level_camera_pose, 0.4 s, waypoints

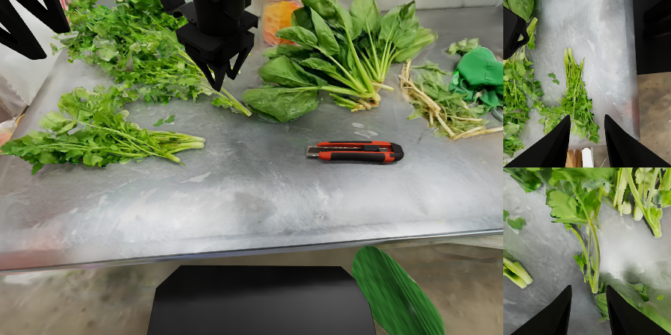R -49 254 324, -4 100 4, 62 0 79, 36. L -172 100 187, 16 99 -1, -10 0 -100, 35. Base. Camera 318, 0 86 50, 100 0 0
R488563331496600504562500579036 L457525297516599499490500400035 B500500500

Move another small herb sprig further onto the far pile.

R491575330501600507553493584036 L457525297516599499490501401036
